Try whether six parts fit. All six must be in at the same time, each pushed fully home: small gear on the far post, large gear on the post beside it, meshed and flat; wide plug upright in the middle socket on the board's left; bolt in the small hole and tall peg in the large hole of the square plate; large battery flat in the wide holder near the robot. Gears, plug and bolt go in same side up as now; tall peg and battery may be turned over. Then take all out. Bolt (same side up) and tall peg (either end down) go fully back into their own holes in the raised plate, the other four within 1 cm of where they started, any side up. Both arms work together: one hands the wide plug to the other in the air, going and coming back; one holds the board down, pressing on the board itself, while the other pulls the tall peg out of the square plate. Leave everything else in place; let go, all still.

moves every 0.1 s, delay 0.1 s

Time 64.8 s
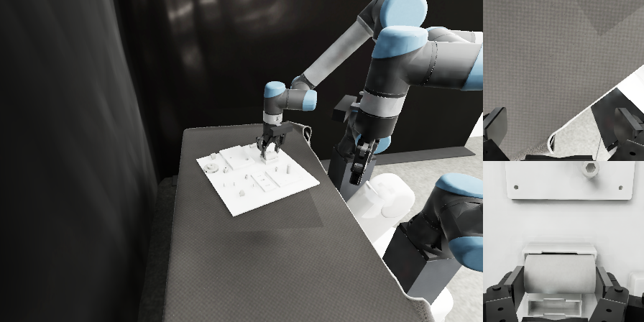C536 R531666494500600500410500456054 L568601374500600499555500584085

R500505500
R501504500
R501504500
R501503500
R501502500
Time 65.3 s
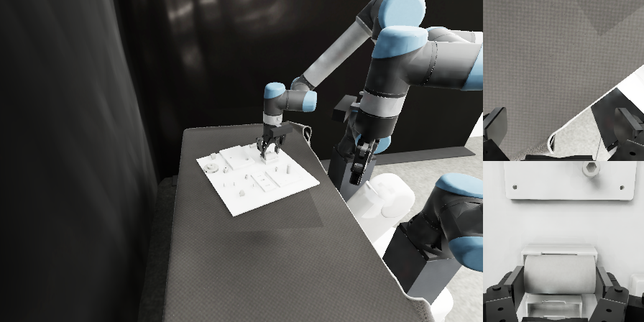C536 R531667494500600500410500456054 L568601374500600499555500584085

hold
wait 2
R500501500500500500522
R500501500500500500522
R500501500500500500522
R500500500500500500522
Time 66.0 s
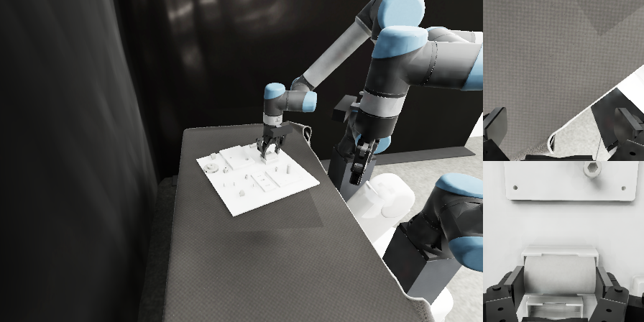C536 R531667494500600500410500456056 L568601374500600499555500584085

R500500500500500500518
hold
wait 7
R500496500
R500493500
R500490500
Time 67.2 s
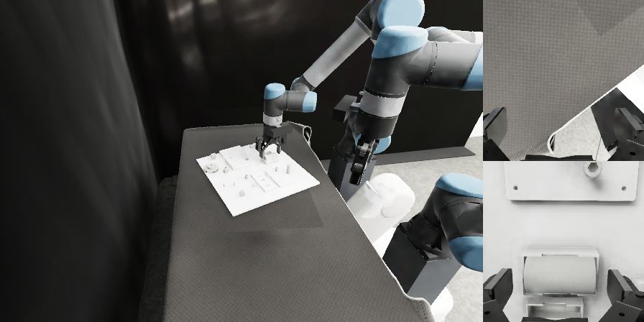C536 R532667494500600500410500456076 L568601374500600499555500584085

R499487500
R498486500500508500474
R498487500500516500474
R498487500500524500474
R498488500500529501490
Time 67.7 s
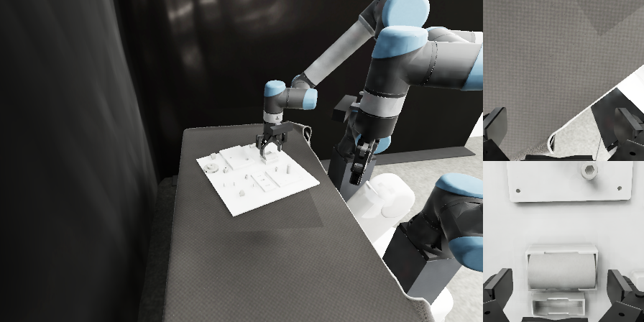C536 R532664494501600500408501461069 L568601374500600499555500584085

R498488500500532501487
R498488500500534501500
R498488500500534501500
R498488500500535501500
R498490500500527500500
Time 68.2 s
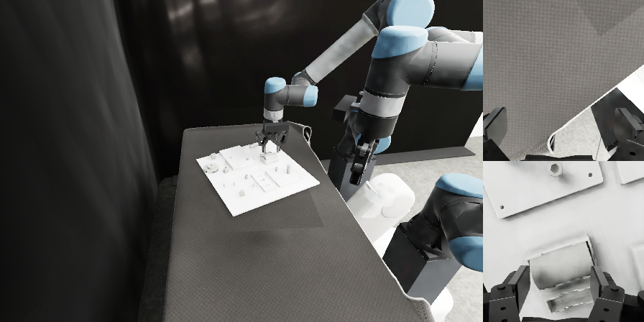C536 R532662494501600500400501492050 L568601374500600499555500584085

R498493500500518500500
R498495500500511500500
R498496500500505501500
R498497500
R498497500
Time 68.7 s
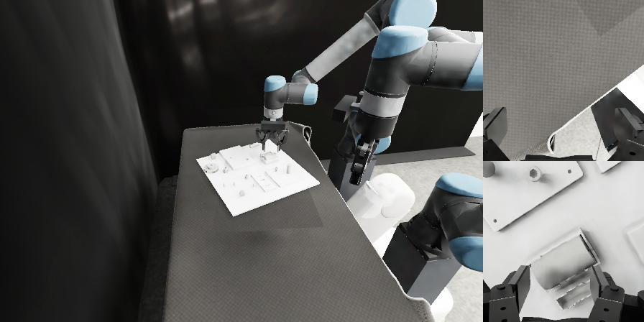C536 R532660494501600500401501511050 L568601374500600499555500584085

R498498500
hold
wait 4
R498500500500501499500
R491499500500504499500
R480498499500508499500
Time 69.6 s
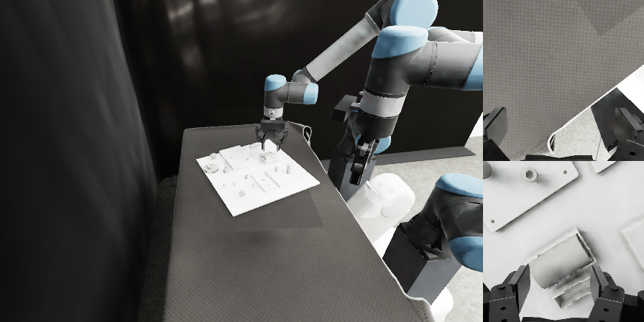C536 R531659494500600500401500512050 L568601374500600499555500584085

R468497497500514499500
R455496495500520499500
R443496493500525499500
R433497490500529499500
R424499487500533499500
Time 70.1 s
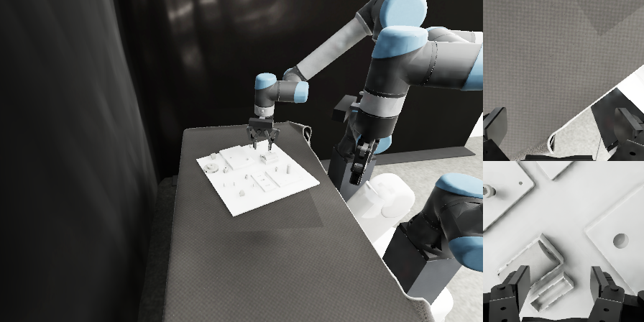C536 R520658493500600500404500527050 L568601374500600499555500584085

R419502484500536499500
R416506481500538500500
R415509478500538500500
R417513476500538499500
R421515475500537499500
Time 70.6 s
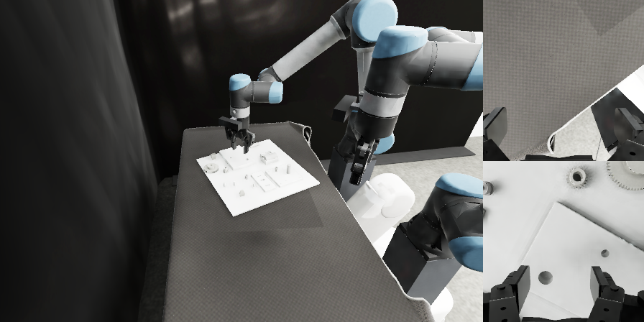C536 R496657490499600500420500560050 L568601374500600499555500584085

R428517474500535499500
R436518475500532499500
R445518476500528499500
R456517480500523499500
R469514484500516499500
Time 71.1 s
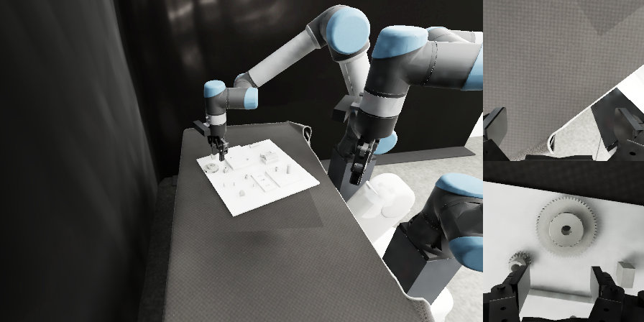C536 R474661483499600500446500584050 L568601374500600499555500584085

R481511489500510499500
R490508493500506499500
R496506496500503499500
R500505497
R501504498
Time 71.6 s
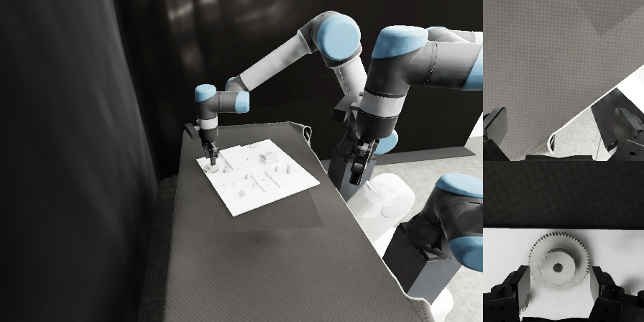C536 R467663480499600500456500590050 L568601374500600499555500584085

R502504498
R502504498
R502503499
R501502499
hold
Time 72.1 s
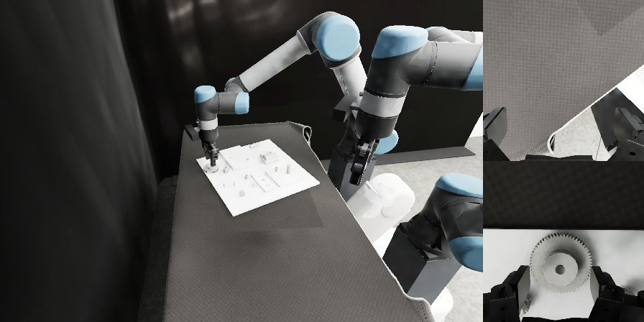C536 R468664480500600500456500590050 L568601374500600499555500584085

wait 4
R500503501
R500506501
R500510500
R500513500
R500513500
R500511500
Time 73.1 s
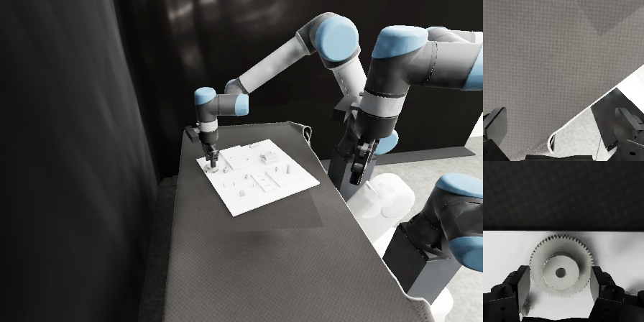C536 R467666480500600500456500590050 L568601374500600499555500584085

R501510500
R501508500
R501507500
R501505500
R501503500
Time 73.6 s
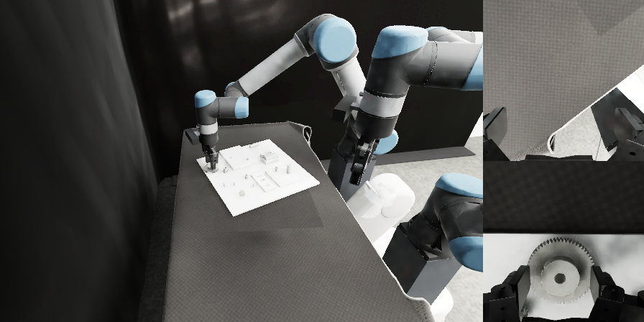C536 R467668480500600500456500590050 L568601374500600499555500584085

R501502500
R501502500500500500460
R501502500500500500460
R501501500500500500460
hold
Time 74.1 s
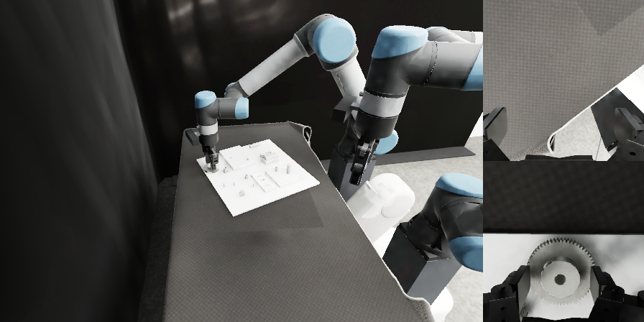C536 R467669480500600500456500590043 L568601374500600499555500584085

R500500500500500500464
R500500500500500500469
R500500500500500500469
R500500500500500500469
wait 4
R500498500
R500497500
R500491500
R500485500
R500483500
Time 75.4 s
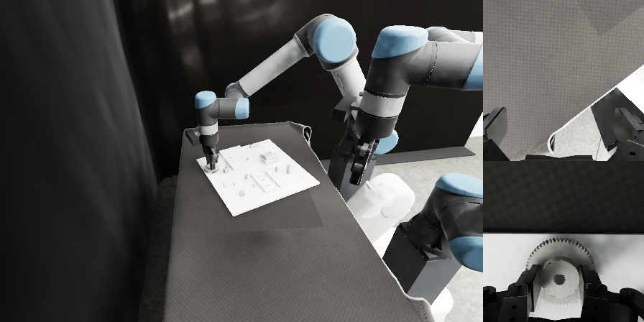C536 R468669480500600500456500590031 L568601374500600499555500584085

R499478500
R498475500
R498477500
R498481500
R498486500
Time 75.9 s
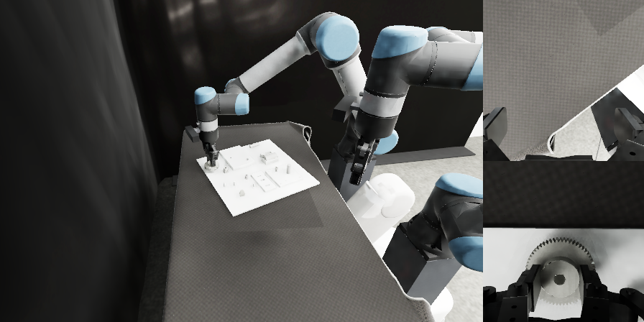C536 R468665480501600500456500590031 L568601374500600499555500584085

R498489500
R497491500
R497493500
R498495500
R499497500
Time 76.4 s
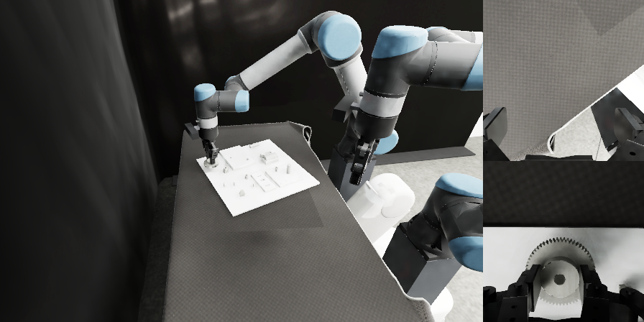C536 R468662480500600500456500590031 L568601374500600499555500584085

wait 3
R500502500
R500502500
R500502500
R500502500
R500502500
R500502500
R515502482
R548501444
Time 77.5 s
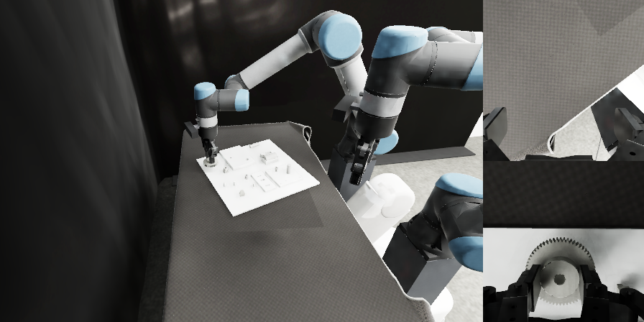C536 R467661479500600500456500590031 L568601374500600499555500584085

R584501410
R578499418
R579499424
R556499450
R537499470
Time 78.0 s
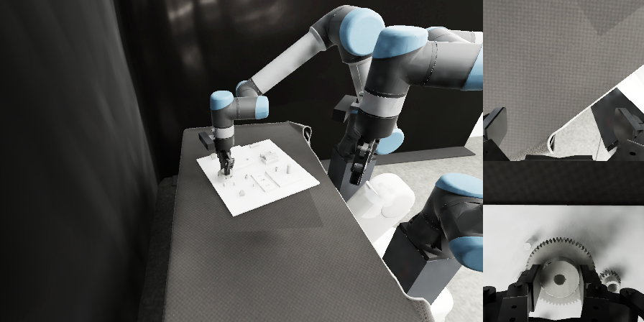C536 R485662459500600500456500590031 L568601374500600499555500584085

R521498484
R511498493
R505498497
R503498499
R502498499
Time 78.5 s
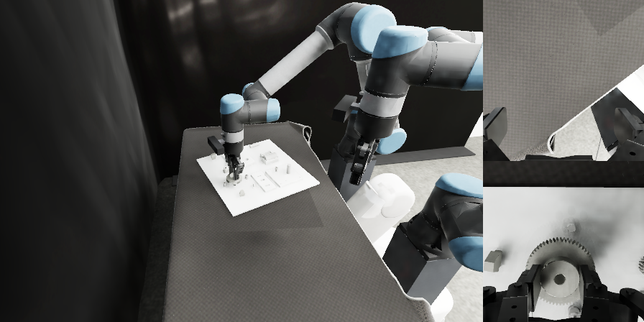C536 R492662453500600500456500590031 L568601374500600499555500584085

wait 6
R499502501
R499504501
R499505501
R499506501
R500506502
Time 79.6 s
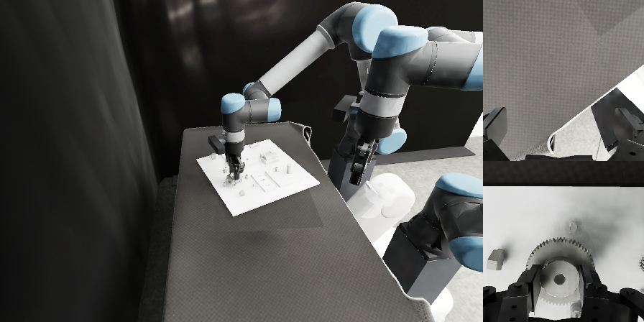C536 R492661453500600500456500590031 L568601374500600499555500584085

R500507502
R500507502
R500507501
R500507501
R501507501
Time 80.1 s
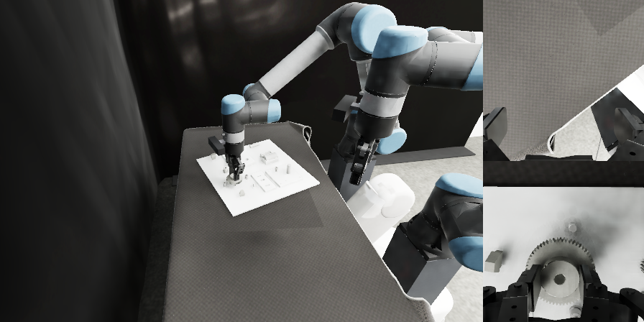C536 R492662453500600500456500590031 L568601374500600499555500584085

R501507501
R501506501
R501506501
R501506501
R501506501
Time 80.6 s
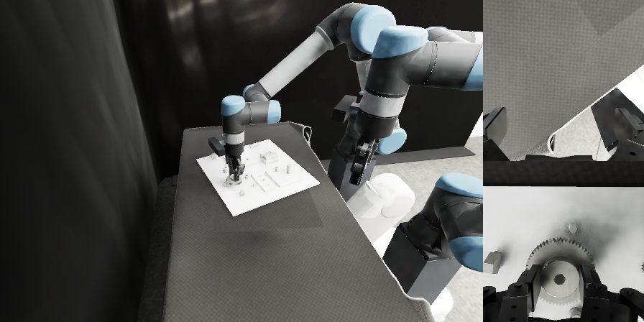C536 R492663453500600500456500590031 L568601374500600499555500584085

R501506501
R500505501
R500505501
R500503500
R500502500
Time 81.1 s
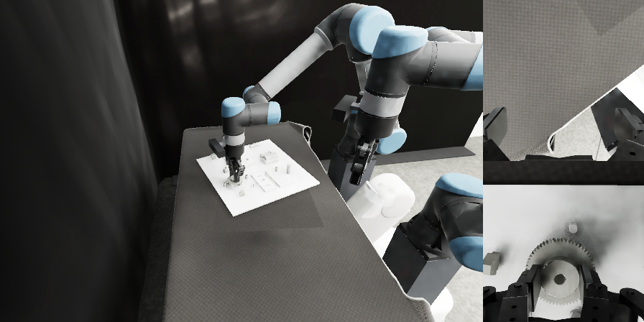C536 R493665453500600500456500590031 L568601374500600499555500584085

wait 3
R500502500
R500504500
R500505500
R500506500
R500506500
R500507500
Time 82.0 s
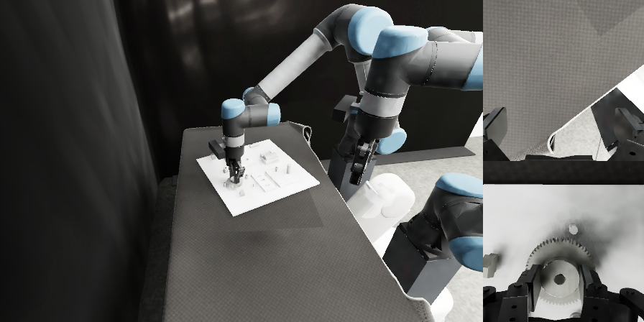C536 R493666453500600500456500590031 L568601374500600499555500584085

R500507500
R500507500
R500506500
R500505500
R500504500
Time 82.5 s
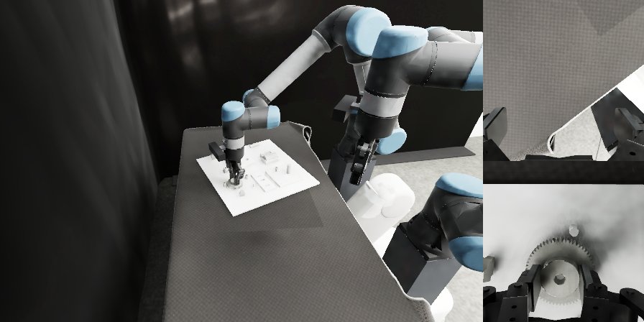C536 R493668453500600500456500590031 L568601374500600499555500584085

R500504500
R500503500
hold
R500501500500500500519
R500501500500500500519
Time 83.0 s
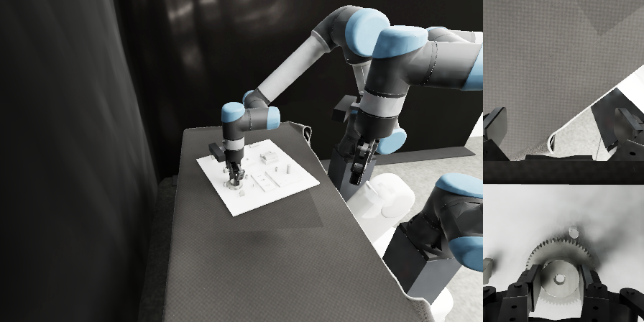C536 R492669453500600500456500590031 L568601374500600499555500584085

R500501500500500499519
R500501500500500499519
R500501500500500499514
hold
hold
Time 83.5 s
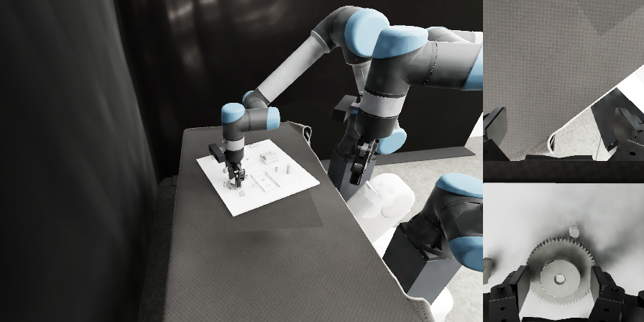C536 R493670453501600500456500590050 L568601374500600499555500584085

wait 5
R500494500
R500489500
R500483500500500501482
R500478500500500501482
R500481500500500501482
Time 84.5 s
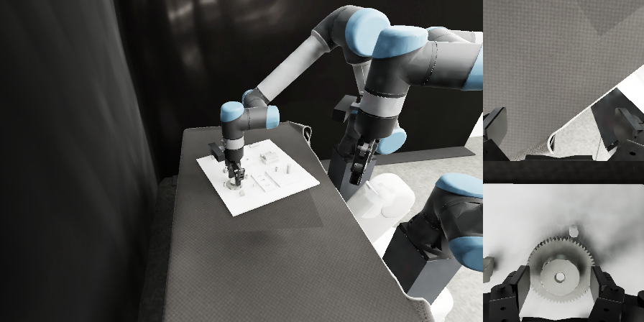C536 R493668453501600500456500590050 L568601374500600499555500584085

R500485500
R500490500
R500493500
R500496500
R500498500
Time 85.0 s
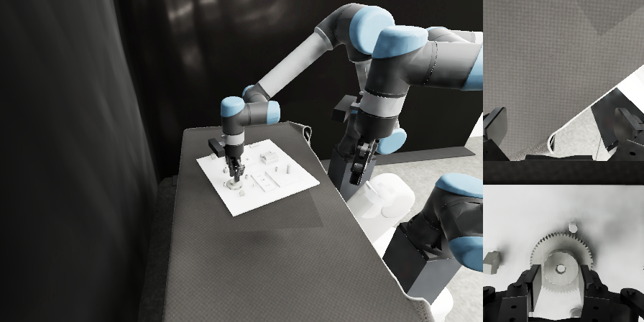C536 R493664453501600500456500590032 L568601374500600499555500584085

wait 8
R501502500
R489502522
R470503564
R461502586
R465501577
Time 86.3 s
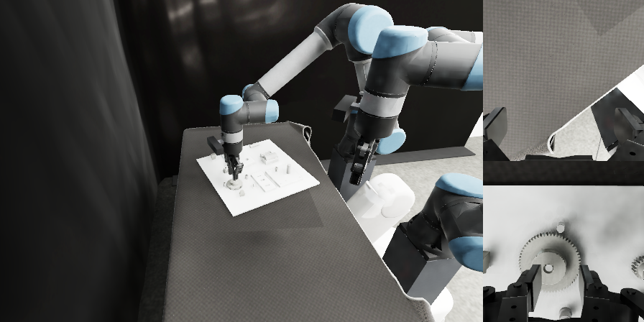C536 R490664458500600500456500590032 L568601374500600499555500584085

R475500556
R486500533
R492499517
R496499507
hold
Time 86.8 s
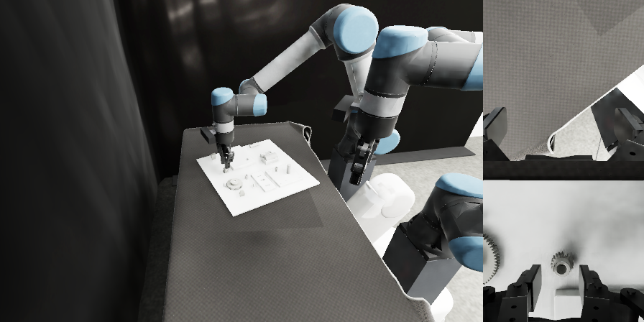C536 R483664475500600500456500590032 L568601374500600499555500584085

R501499496
R502500494
R503500494
R503500494
R502500496
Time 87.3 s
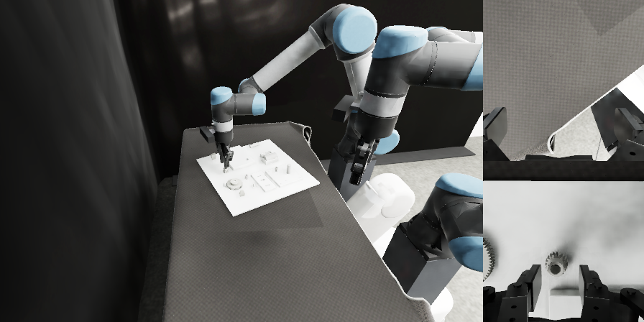C536 R482664476500600500456500590032 L568601374500600499555500584085

R502500497
hold
hold
hold
R499499502
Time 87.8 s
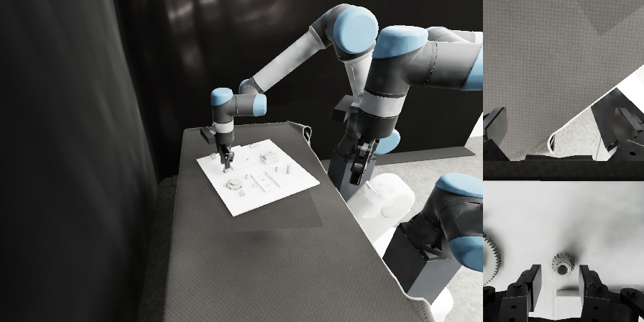C536 R483664474500600500456500590032 L568601374500600499555500584085

R499499502
R499503502
R499506502
R500510501
R500513501
R500513501
R501513501
R501512501
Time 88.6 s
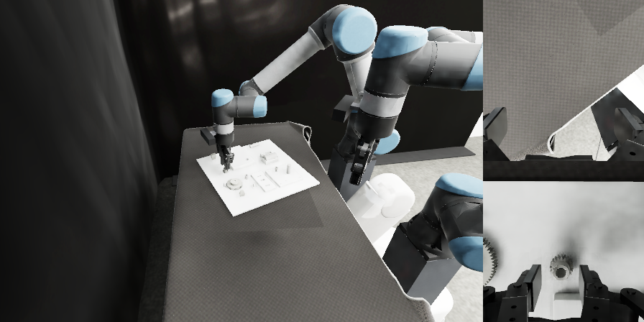C536 R483666475500600500456500590032 L568601374500600499555500584085

R501511501
R501509501
R501507500
R500505500
R500505500
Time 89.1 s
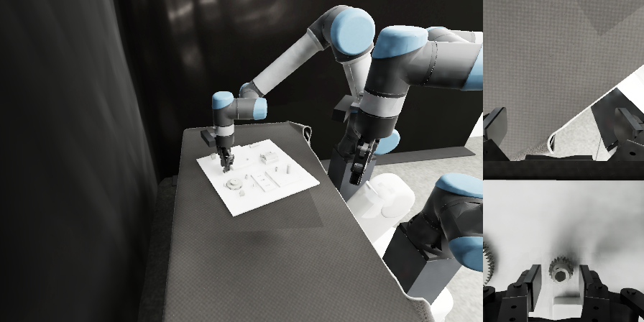C536 R483668475500600500456500590032 L568601374500600499555500584085

R500504500500500499468
R500503500500500499468
R500501500500500500468
hold
R499498500500500500482
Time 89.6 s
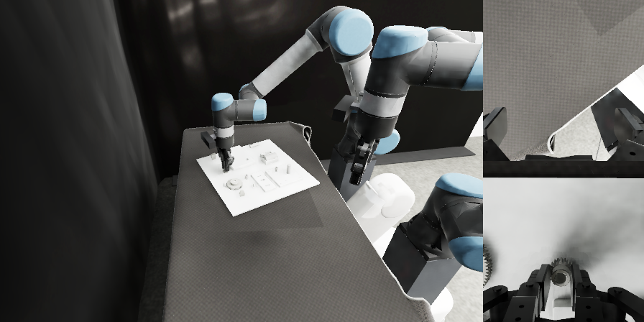C536 R483669475501600500456500590016 L568601374500600499555500584085

R499498500500500500485
R499498500500500500485
R500499500500500500485
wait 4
R500498500
R500496500
R500490500
R499484500
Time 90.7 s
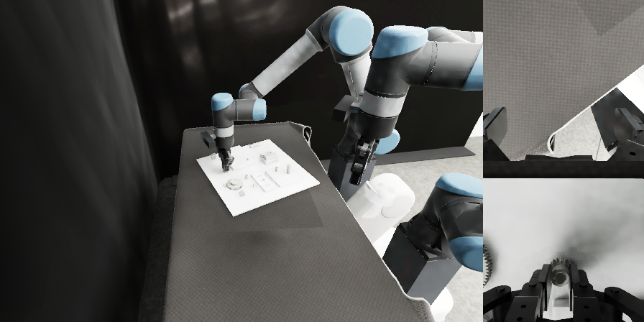C536 R483669475501600500456500590015 L568601374500600499555500584085

R499483500
R499480500
R499478500
R499480500
R499485500
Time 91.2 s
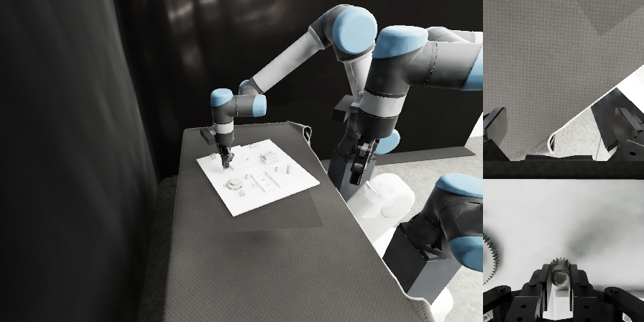C536 R483665475501600500456500590015 L568601374500600499555500584085

R499490500
R499493500
R499495500
R499496500
R499497500
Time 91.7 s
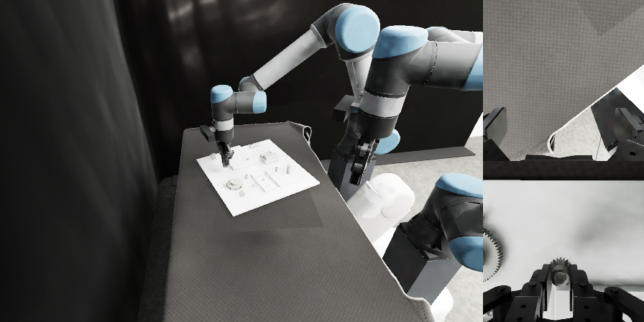C536 R483662475501600500456500590015 L568601374500600499555500584085

hold
hold
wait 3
R499501476500501500490
R499500431500503500490
R501500407500504500490
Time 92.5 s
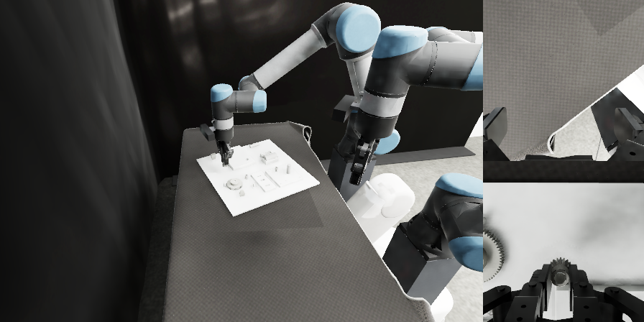C536 R483661473500600500456500590015 L568601374500600499555500584085

R502501417500504500490
R504502439
R504502464
R503503481
R502503491
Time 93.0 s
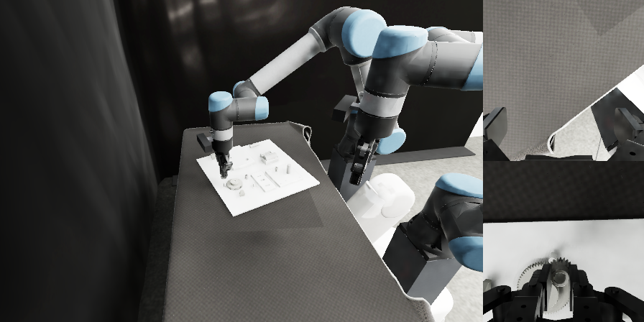C536 R482660453500600500459500591015 L568601374500600499555500584085

R502504495
R501504498
R501503499
hold
hold
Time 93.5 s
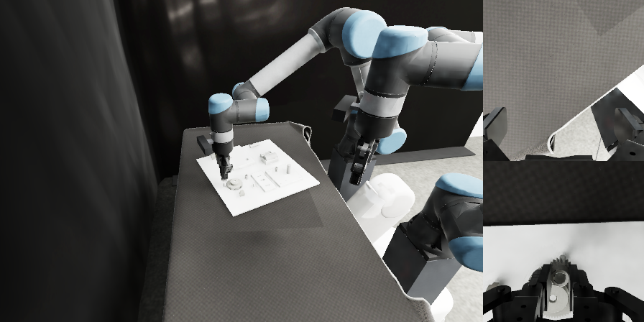C536 R483661451500600500460500592015 L568601374500600499555500584085

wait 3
R500501501
R500502502
R500504502
R500505502
R501505501
R501506501
R501506501
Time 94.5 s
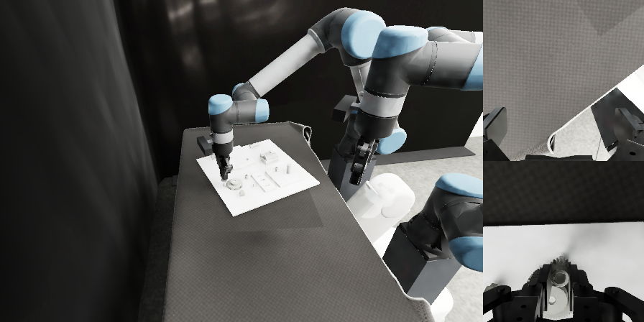C536 R483662451500600500460500591015 L568601374500600499555500584085

R501505501
R501505501
R501505501
R501505501
R501505501
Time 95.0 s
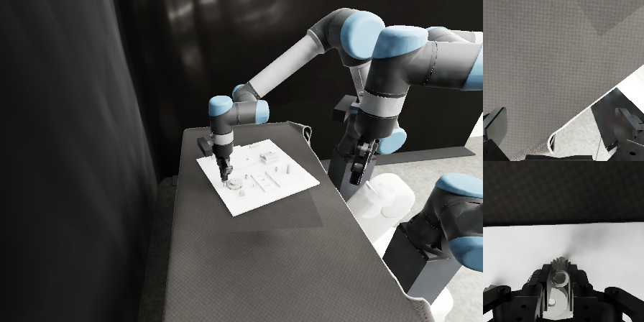C536 R483663451500600500460500591015 L568601374500600499555500584085

R501505501
R501505500
R501504500
R501504500
R501504500
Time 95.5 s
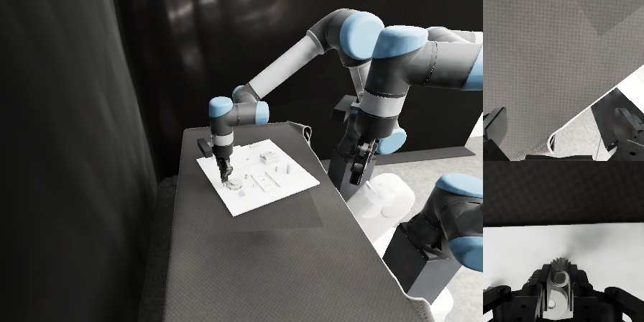C536 R483664451500600500460500591015 L568601374500600499555500584085

R501504500
R501504500
R501504500
R501503500
R501502500
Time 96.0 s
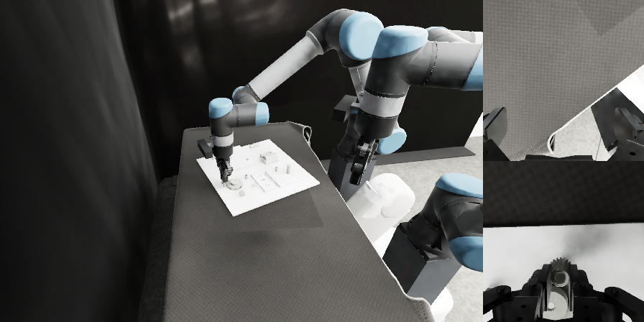C536 R483665451500600500460500591015 L568601374500600499555500584085

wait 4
R499501500
R499503500
R499504500
R499504500
R499504500
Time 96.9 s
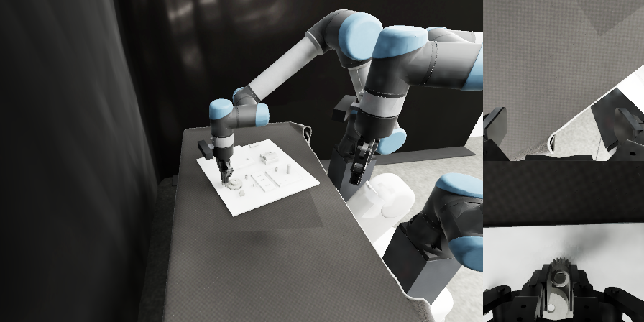C536 R483666451500600500460500591015 L568601374500600499555500584085

R500504500
R500505500
R500505500
R500506500
R500506500
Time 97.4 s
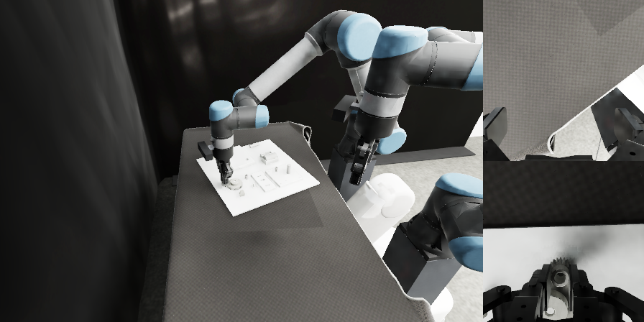C536 R483667451500600500460500591015 L568601374500600499555500584085

R500506500
R500505500
R500505500
R500504500
R500503500
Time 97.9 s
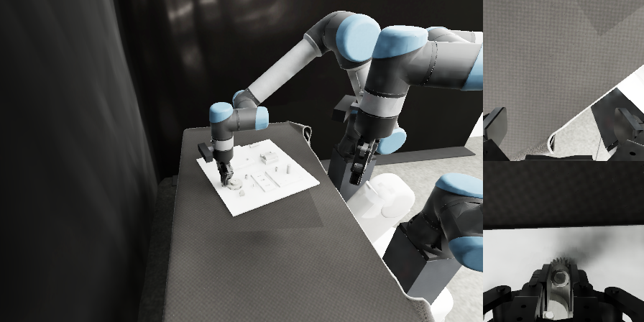C536 R483669451500600500460500591015 L568601374500600499555500584085

R500502500
R500501500500500500517
R500501500500500500517
R500500500500500500517
R500500500500500500517
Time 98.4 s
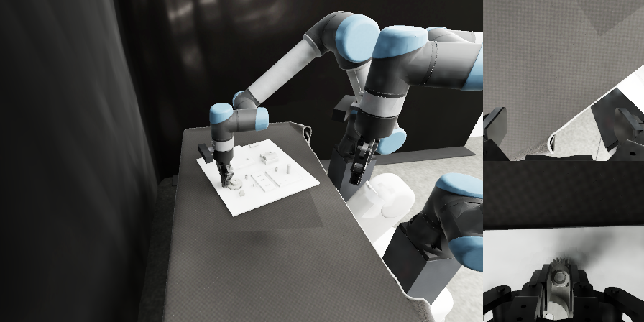C536 R483669451500600500460500591018 L568601374500600499555500584085

R500500500500500500510
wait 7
R500494500
R500489500
R499486499496499507500
R498484499492498515500
